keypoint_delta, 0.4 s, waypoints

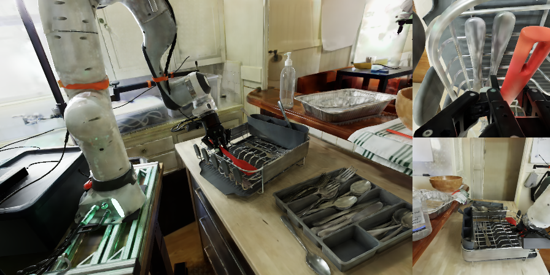R 25 413 706, 28 83 -49, 86 1 51, 21. Camera 507, -5 43 90, 99 11 0

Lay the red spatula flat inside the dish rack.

R511522507524500512487499491
